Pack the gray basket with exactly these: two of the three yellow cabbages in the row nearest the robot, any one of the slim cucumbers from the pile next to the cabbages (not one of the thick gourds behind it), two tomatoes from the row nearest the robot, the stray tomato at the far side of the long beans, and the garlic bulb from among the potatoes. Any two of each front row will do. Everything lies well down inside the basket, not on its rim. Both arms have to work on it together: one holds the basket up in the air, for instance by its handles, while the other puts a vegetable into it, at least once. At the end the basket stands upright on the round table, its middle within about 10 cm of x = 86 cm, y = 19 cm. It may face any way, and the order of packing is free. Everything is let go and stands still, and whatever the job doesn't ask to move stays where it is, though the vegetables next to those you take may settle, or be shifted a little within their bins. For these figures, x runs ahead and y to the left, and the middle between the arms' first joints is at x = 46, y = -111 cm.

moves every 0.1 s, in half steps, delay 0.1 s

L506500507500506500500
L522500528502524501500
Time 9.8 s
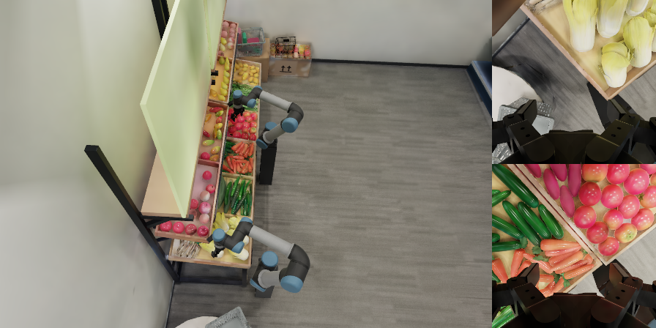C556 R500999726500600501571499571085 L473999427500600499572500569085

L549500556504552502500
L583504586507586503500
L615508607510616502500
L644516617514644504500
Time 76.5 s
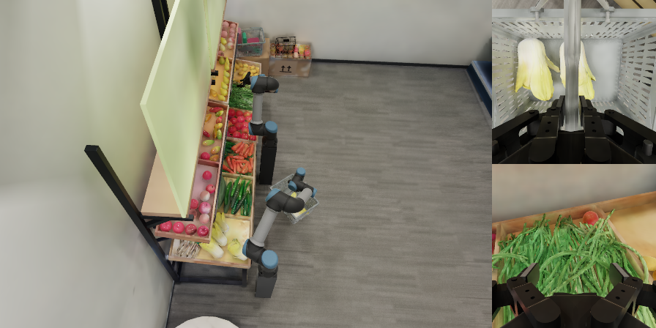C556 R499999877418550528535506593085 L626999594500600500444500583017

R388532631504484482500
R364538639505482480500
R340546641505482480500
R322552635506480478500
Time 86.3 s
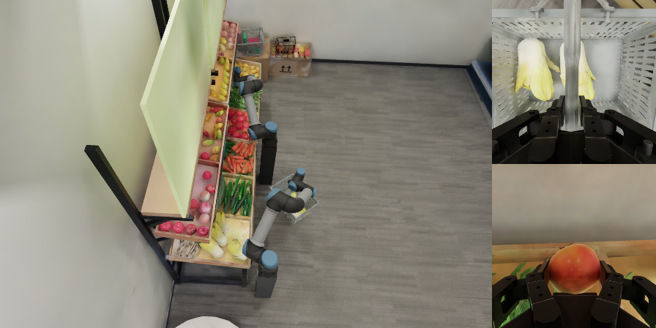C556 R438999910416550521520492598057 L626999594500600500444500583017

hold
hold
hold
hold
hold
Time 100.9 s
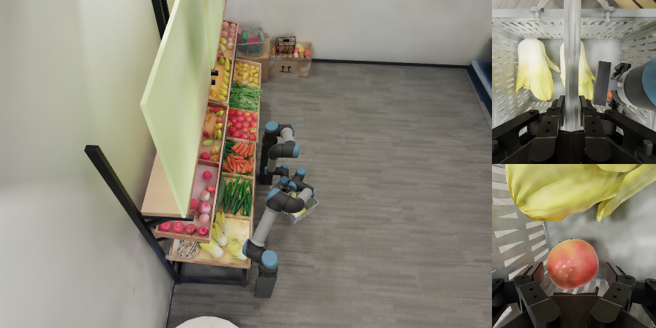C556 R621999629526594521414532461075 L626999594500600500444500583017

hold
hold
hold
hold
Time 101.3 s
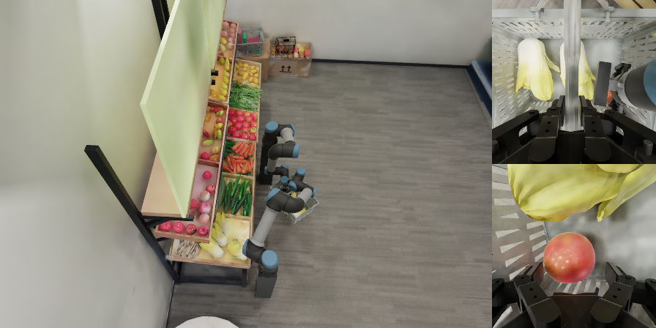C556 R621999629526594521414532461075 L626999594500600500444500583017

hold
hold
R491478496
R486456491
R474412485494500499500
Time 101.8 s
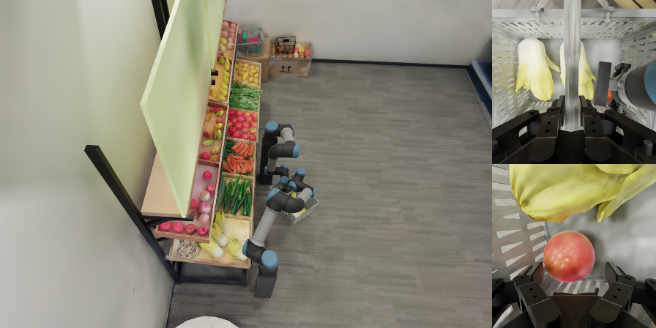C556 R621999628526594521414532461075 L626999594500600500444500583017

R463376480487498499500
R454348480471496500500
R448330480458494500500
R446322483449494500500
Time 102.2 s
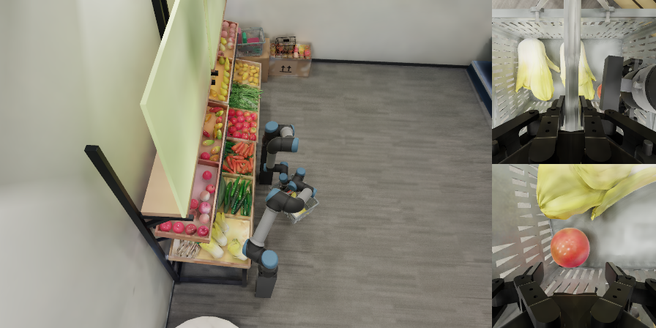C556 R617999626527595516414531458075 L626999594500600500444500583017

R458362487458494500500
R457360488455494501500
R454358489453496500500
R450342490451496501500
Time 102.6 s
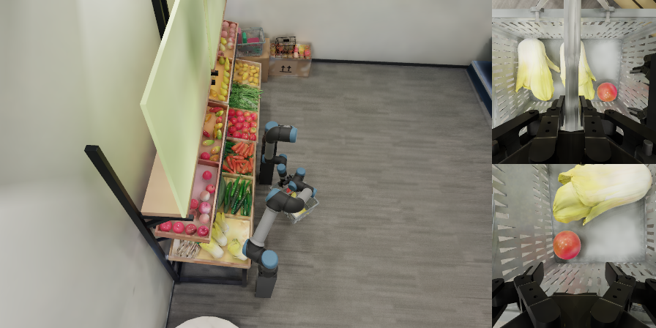C556 R611999624526596498416522451075 L626999594500600500444500583017

R435336498456506504479
R421332507463514507479
R436374510475514506479
R423384523489526508490
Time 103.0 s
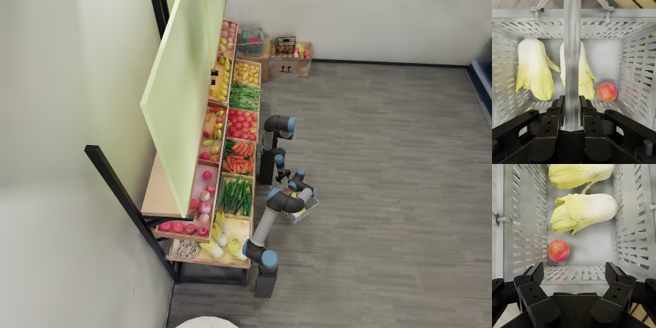C556 R604999623525595480415512449069 L626999594500600500444500583017

R411390533500536509490
R396388542509548509500
R386382550515556509500
R379380556517560510500
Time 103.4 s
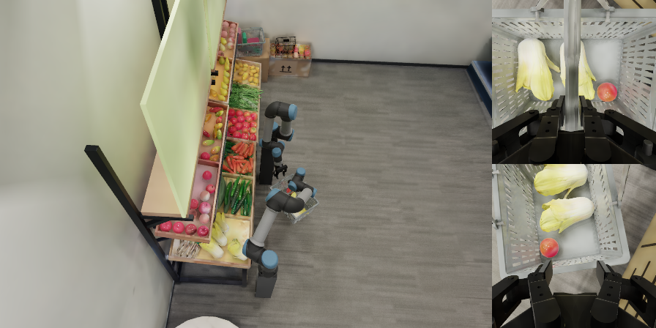C556 R594999626519595475408508461054 L626999594500600500444500583017

R376378561517562510500
R405408551514548509500
R406406555511548505500
R403402560509550504500
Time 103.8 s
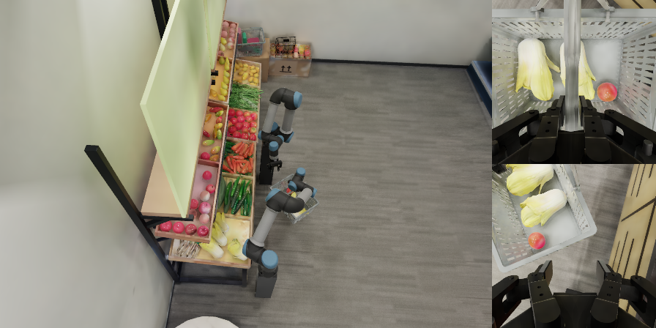C556 R580999633509597478401506484054 L626999594500600500444500583017

R393394573505554503500
R386386583503556499500
R412412569502544501500
R412410574500544500500
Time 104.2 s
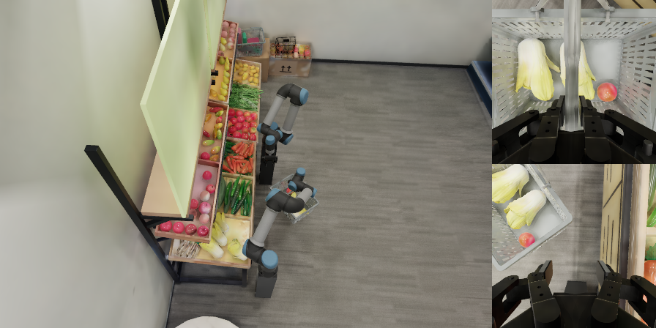C556 R568999640504598479400505505054 L626999594500600500444500583017

R411406577498546499500
R401396584497550496500
R393388591497554496500
R417412574497542496500
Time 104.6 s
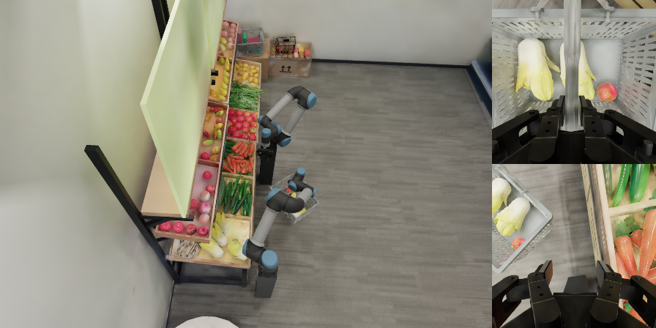C556 R556999650500598478403505524054 L626999594500600500444500583017

R414410574496544498500
R412406578496544498500
R401396584496550498500
R392386593496554498500
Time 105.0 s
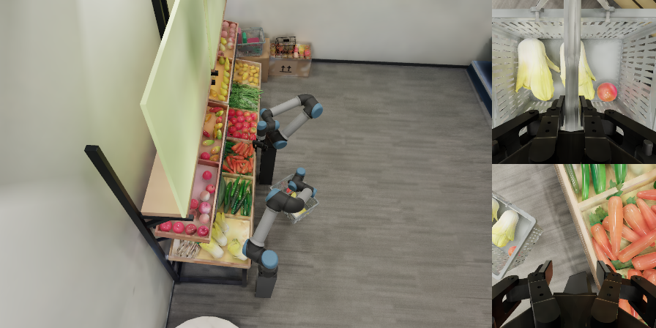C556 R545999659497597477410507542054 L626999594500600500444500583017

R417410574498542499500
R442436552498530499500
R468462529500516500500
R484480515500508500500
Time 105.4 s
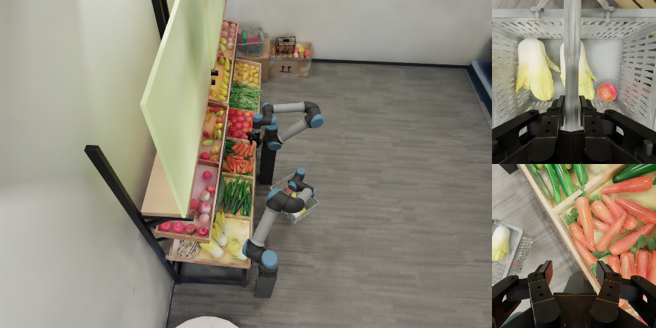C556 R535999668493597477419508558054 L626999594500600500444500583017

R492490507
R496494503
R499496502
hold
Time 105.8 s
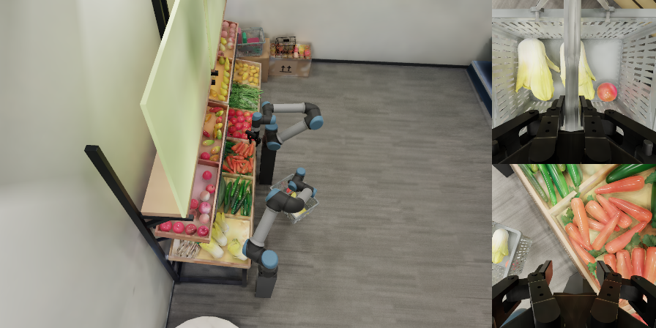C556 R533999669492597477420508560054 L626999594500600500444500583017

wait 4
R496502503501502498500
R482504516502510496500
R460506534504522495500
R433510561506536492500
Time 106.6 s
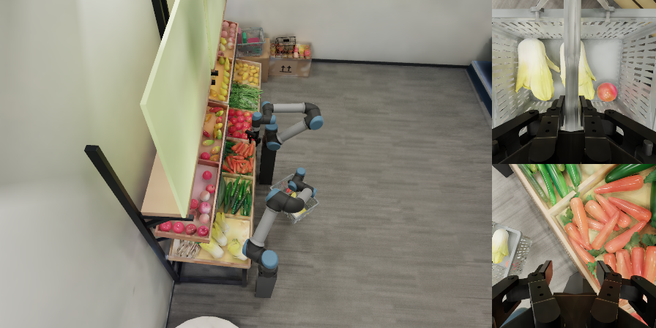C556 R533999670493597477421508561054 L626999594500600500444500583017

R411514591509552491500
R393518624510566487500
R386522658512578484500
R385526691513590482500
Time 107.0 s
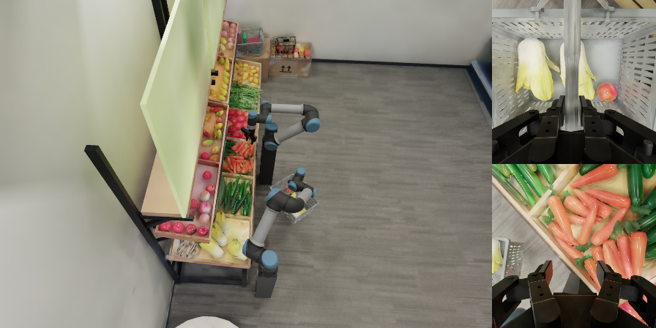C556 R523999679492598482434509575054 L626999594500600500444500583017

R395530723512598479500
R414534749511604476500
R441528700509582482500
R464530713508584479500
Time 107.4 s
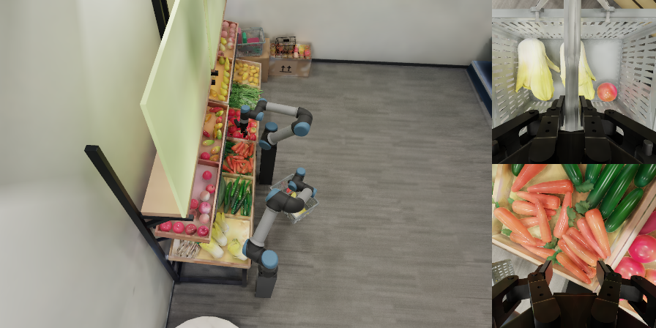C556 R510999704495599490468508595054 L626999594500600500444500583017

R487532724506588478500
R512536747505596476500
R517530698505576480500
R540532702503580479500
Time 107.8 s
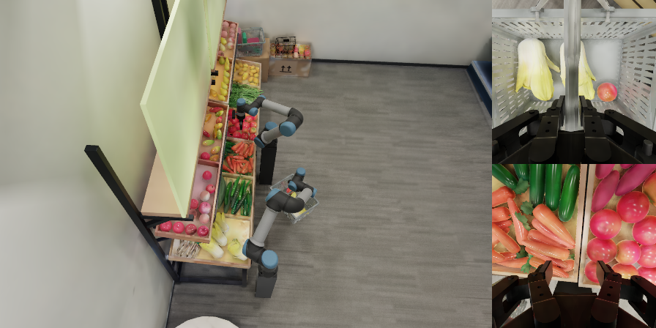C556 R507999730501600493505507600054 L626999594500600500444500583017

R561534699501580478500
R583536703499584478500
R601536698499584478500
R610534680499578479500
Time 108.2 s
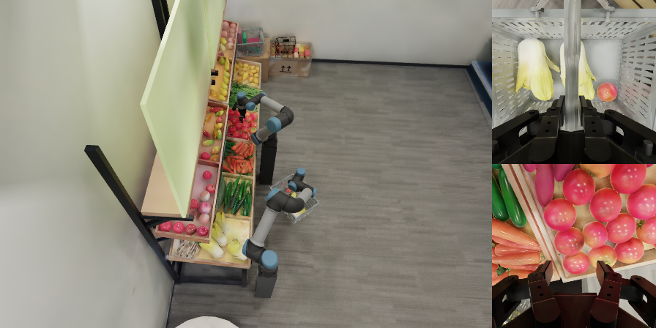C556 R513999754507599493538504593054 L626999594500600500444500583017

R607532652498570481500
R596526620498556486500
R574520586498542490500
R550514554499526493500
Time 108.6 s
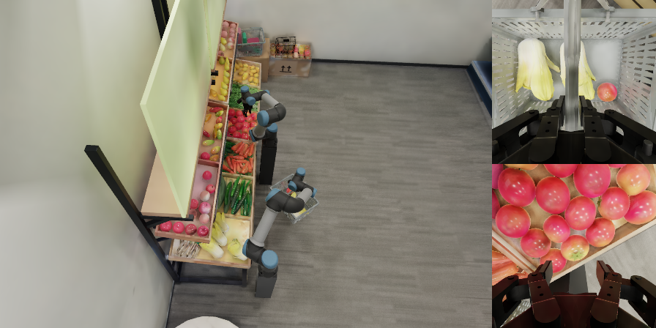C556 R525999773512599489563501578054 L626999594500600500444500583017

R529508532500516496500
R515504516499508497500
R507502508
R504502506
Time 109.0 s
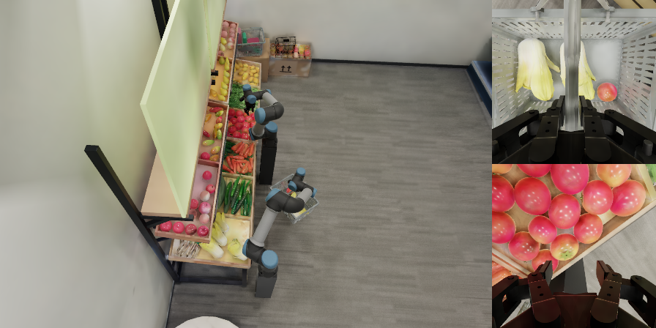C556 R530999778514598488569499572054 L626999594500600500444500583017

R503502504
hold
hold
hold
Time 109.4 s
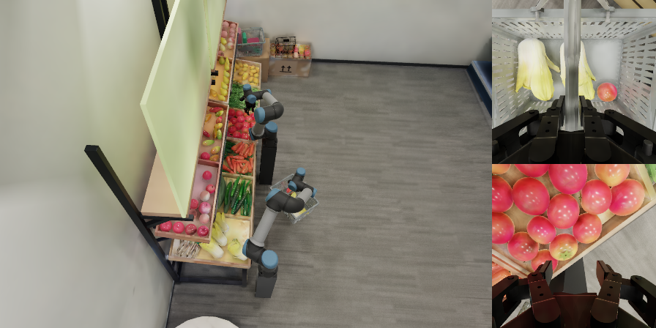C556 R530999778514598487570499571054 L626999594500600500444500583017

R498498504
R494490517502504501500
R489480537502506501500
R483468565502512501500
R476458593502516501500
R470448621502520501500
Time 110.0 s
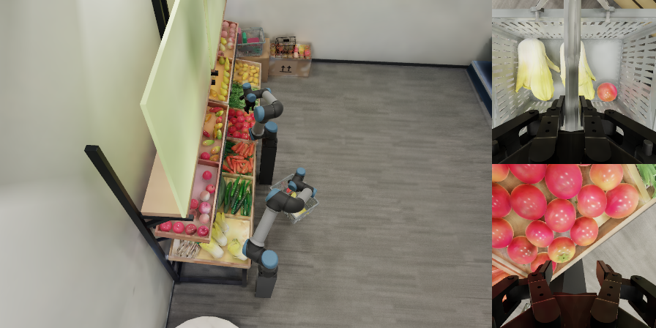C556 R529999783513598488572499570054 L626999594500600500444500583017

R465442649502526501500
R461440676503530504500
R458442701503534504500
R456446725503536504500
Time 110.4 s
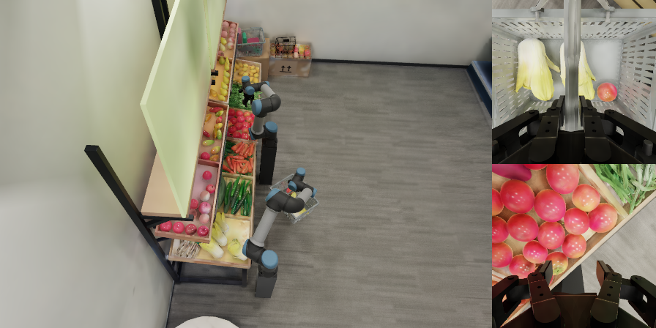C556 R526999800512598487578499562054 L626999594500600500444500583017

R456456744503540504500
R457468760504542502500
R469482702502532501500
R472494710502534501500
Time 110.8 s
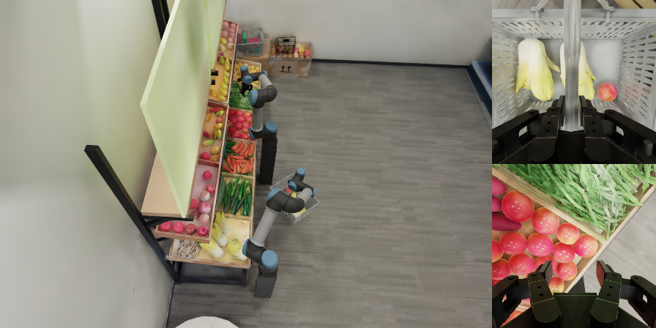C556 R520999828509599487587499549054 L626999594500600500444500583017

R475508718501536503500
R476522743501542503500
R480540763501546503500
R486538703501536503500
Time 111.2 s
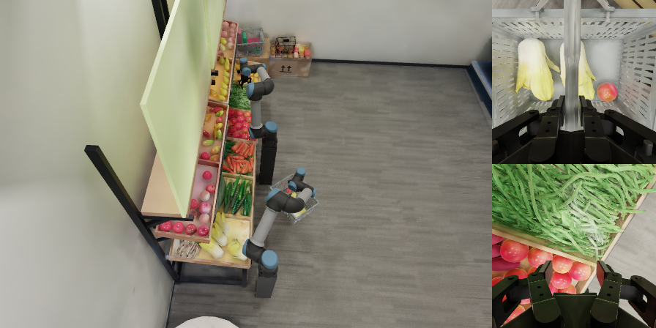C556 R517999855506599487594499535054 L626999594500600500444500583017

R490554703501536503500
R495570703501538503500
R501588715501542503500
R505608719501544503500
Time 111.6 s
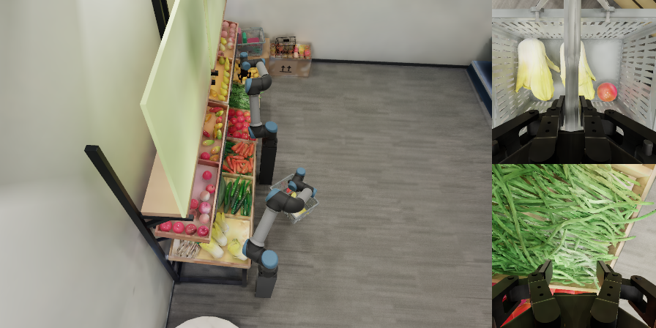C556 R516999882503599487598499519054 L626999594500600500444500583017

R510622713499546502500
R515634697499544502500
R520642678499544502500
R523644657499542502500
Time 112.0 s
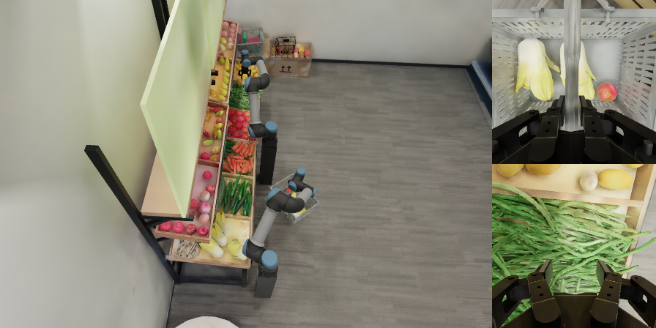C556 R517999908500599487600500500054 L626999594500600500444500583017

R525642635499538502500
R524636613499536502500
R525628593499532502500
R522616575499528502500
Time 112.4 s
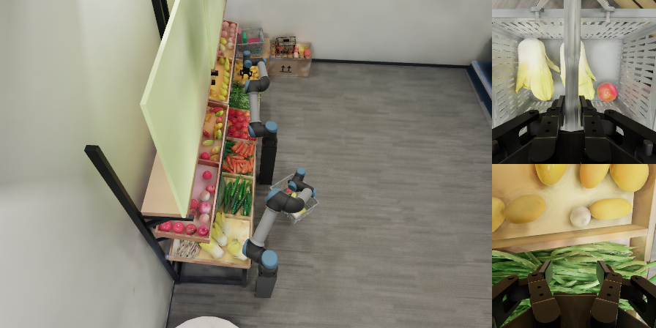C556 R521999926498599488599500483054 L626999594500600500444500583017

R519600558499524502500
R516580541499518502500
R510560527499512502500
R504538515499508502500
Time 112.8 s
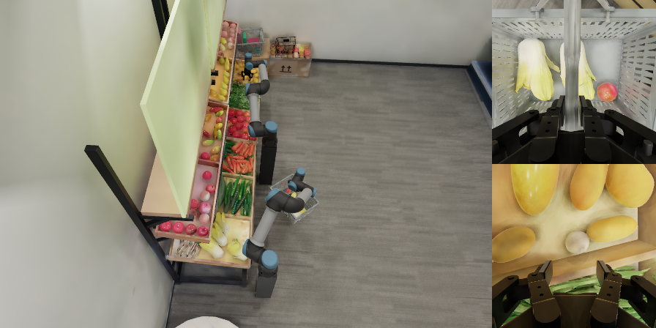C556 R523999934496599488596501473054 L626999594500600500444500583017

R501524507
R499514502
R498508499
R496506498
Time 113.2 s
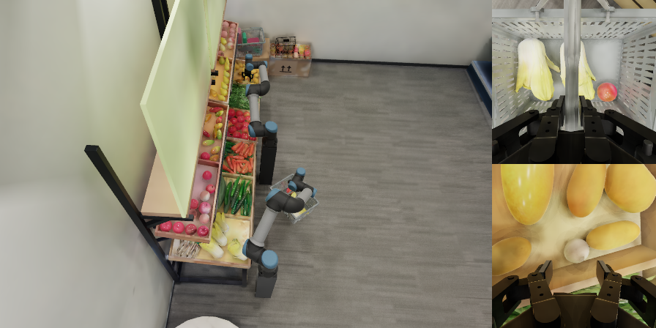C556 R524999935495599488596501471054 L626999594500600500444500583017

R496504498
R496504498
hold
hold
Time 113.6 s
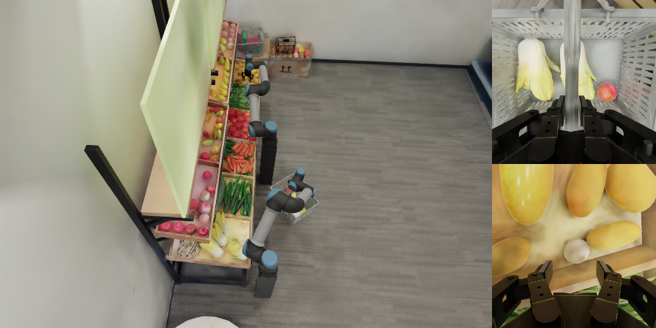C556 R524999935495599488596501470054 L626999594500600500444500583017

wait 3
R501506498498502499500
R501514498498506499500
R501522498498510499500
R500524500499510497500
R500528500499510497500
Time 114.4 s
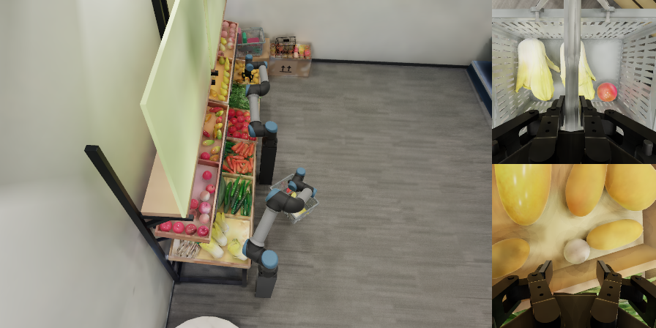C556 R524999935495599487595501469054 L626999594500600500444500583017

R501530498498508499500
R501530498498508499500
R501530498498506499500
R501530498
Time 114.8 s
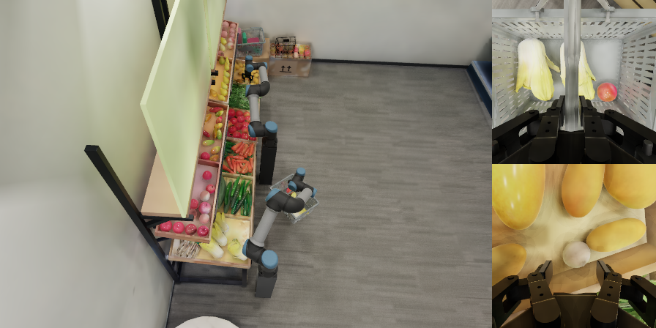C556 R524999935495599487594500465054 L626999594500600500444500583017

R501528498
R501526498
R501524498
R501522498
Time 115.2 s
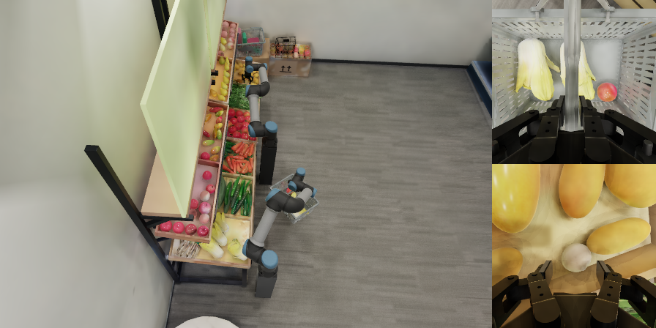C556 R524999935495599487593500464054 L626999594500600500444500583017

R501520498
R501516498
R503516499
R503514499
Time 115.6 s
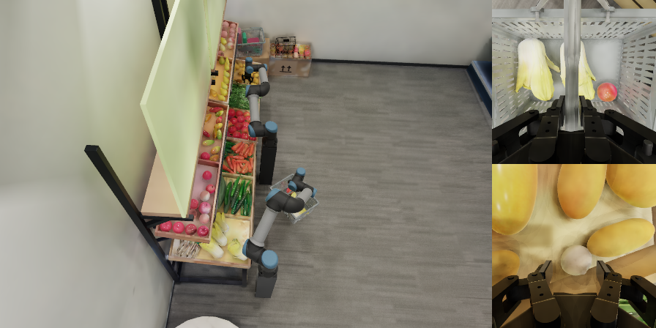C556 R524999935495599487593500464054 L626999594500600500444500583017

R503514499
R501514498
R501512498
R503512499
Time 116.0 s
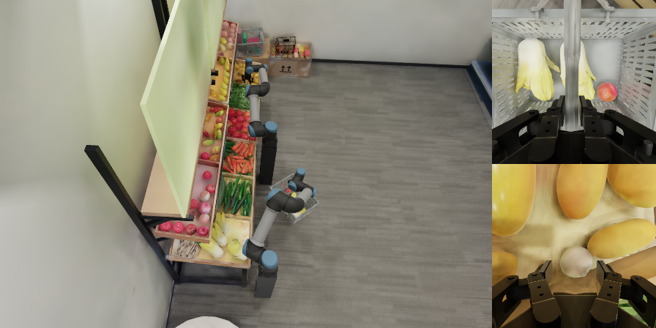C556 R524999934495599487593500464054 L626999594500600500444500583017

R503512499
R503512499500498500500
R503512499
R503512499
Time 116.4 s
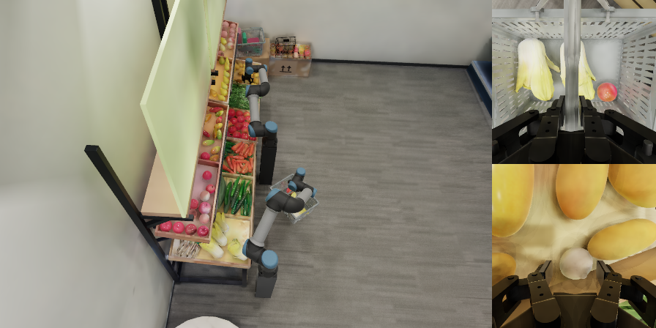C556 R524999934495599487593500464054 L626999594500600500444500583017

R503512499
R503512499
R503512499
R503510499
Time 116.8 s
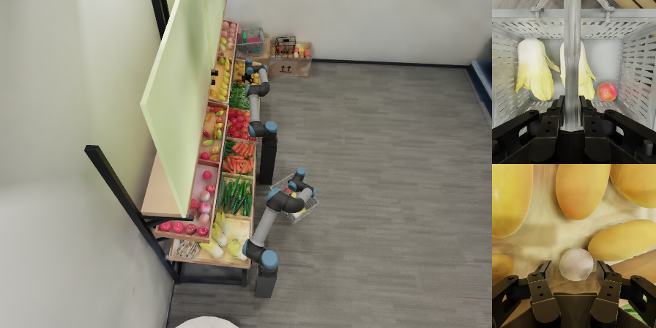C556 R524999934495599487593500464054 L626999594500600500444500583017

R502508501
R502506501
R502504501
hold
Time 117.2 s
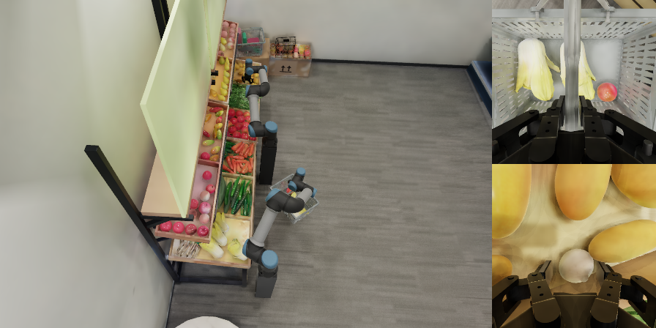C556 R524999934495599486593500464054 L626999594500600500444500583017

hold
hold
R502500501500500500460
R502500501500500500460
R502500501500500500460
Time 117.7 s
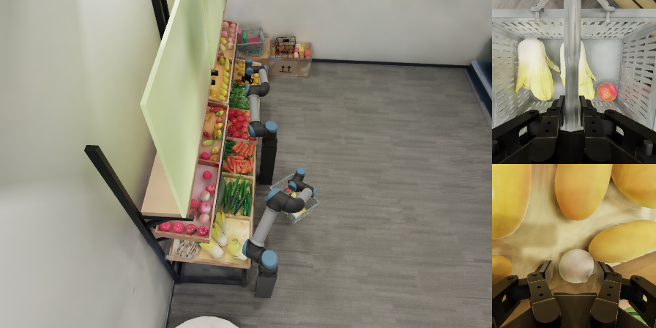C556 R524999934495599486593500464054 L626999594500600500444500583017

hold
R503500499500500500460
R503498499500500500464
R503498499500500500465
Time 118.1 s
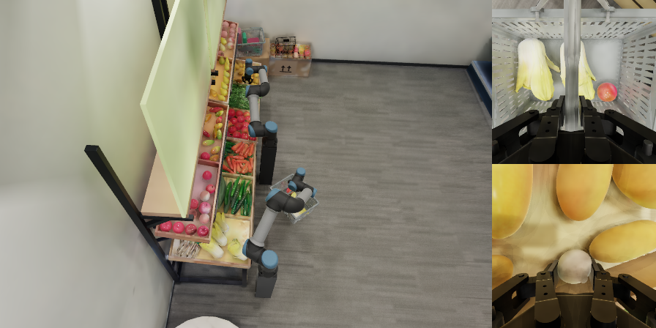C556 R524999934494599487593500465035 L626999594500600500444500583017

R503498499500500500465
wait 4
R502476501
R502452501501502498490
R503408504503504499490
R502366505504504500490
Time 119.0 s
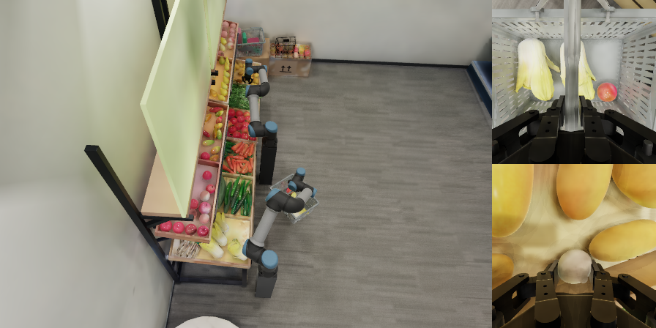C556 R524999934494599486593500465035 L626999594500600500444500583017

R504336491509500500490
R507318475509494500490
R507354475509494500490
R512364446509484500490
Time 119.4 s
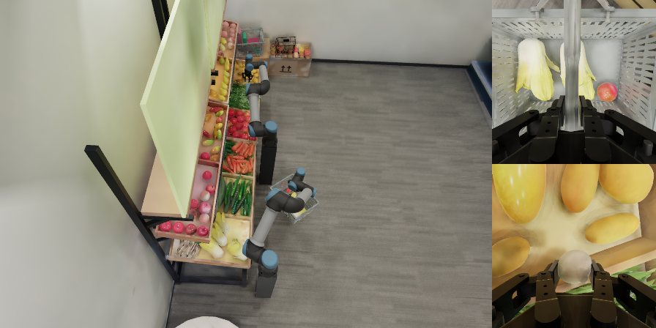C556 R524999933495599488593501464035 L626999594500600500444500583017

R517372422509476500490
R521372395509468500490
R524370374509460500490
R519398398506468501490
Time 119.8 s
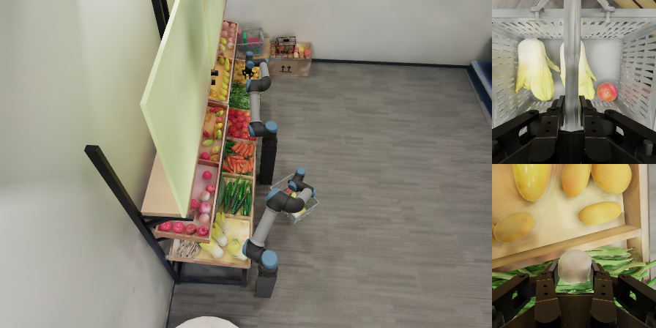C556 R525999925495599491596502473034 L626999594500600500444500583017

R521398390507466499490
R522396387507466499490
R524388374509462500490
R526380364509458500490
